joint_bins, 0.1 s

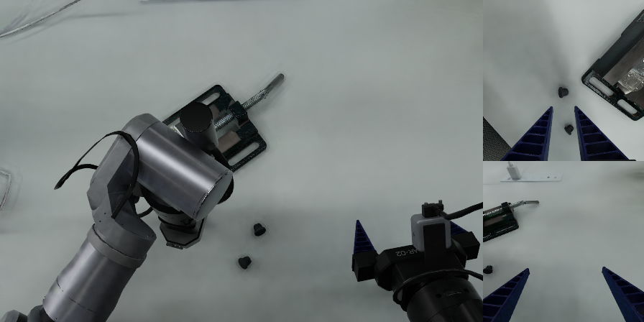R joints 24 -11 7 -136 -13 49 -93, 341 -207 97, 80 14 -58, 14 -99 -5, 103. L joints -42 12 -23 -87 28 109 -22, 368 76 58, 0 0 -100, 95 -30 0, 32. Camera 189 20 1012, 26 -1 -96, -5 -100 0

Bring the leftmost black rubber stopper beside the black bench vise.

128 128 128 128 128 128 128 255 130 127 129 125 126 128 88 79
